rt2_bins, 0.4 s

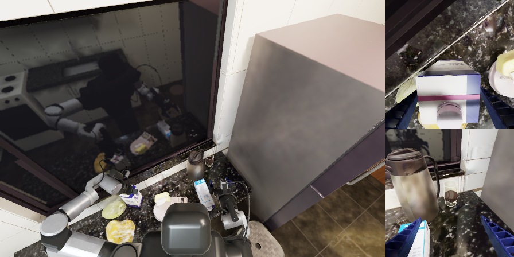R 443 -215 182, 96 16 -25, 17 -99 1, 103. L 374 373 176, 26 -4 -96, -14 -99 0, 102. Camera -59 -53 1253, 67 0 -74, -1 -100 -2

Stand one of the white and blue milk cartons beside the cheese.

0 128 128 128 128 128 128 0 130 127 121 128 127 128 102
